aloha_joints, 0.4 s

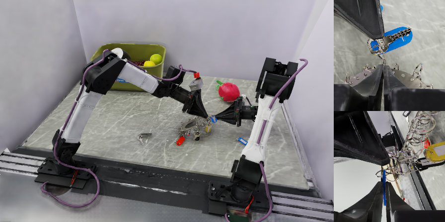R joints -16 124 72 -78 -76 -35, 291 -224 105, 12 98 -18, -12 -17 -98, 4. L joints -44 128 85 14 59 24, 289 -170 108, -27 -93 -23, -96 28 0, 2. Camera -452 -143 705, 77 14 -62, 17 -98 0
[-0.774, 2.229, 1.484, 0.251, 1.029, 0.424, 0.02, -0.288, 2.164, 1.251, -1.353, -1.333, -0.610, 0.04]

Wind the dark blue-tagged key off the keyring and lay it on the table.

[-0.749, 2.209, 1.464, 0.223, 1.013, 0.429, 0.00, -0.317, 2.168, 1.262, -1.388, -1.277, -0.644, 0.00]
